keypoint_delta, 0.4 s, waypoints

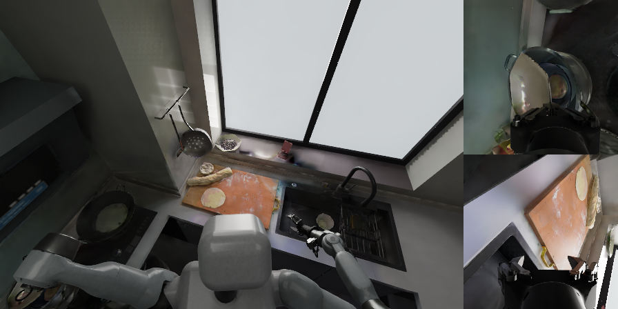R 315 1171 493, -44 63 64, -37 -77 52, 88. L -879 1030 153, -58 82 1, 81 57 -8, 3. Camera 1499, -2 74 67, 100 3 0

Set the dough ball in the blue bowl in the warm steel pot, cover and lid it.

R499500500502504498499497502 L497538501498497502506503502
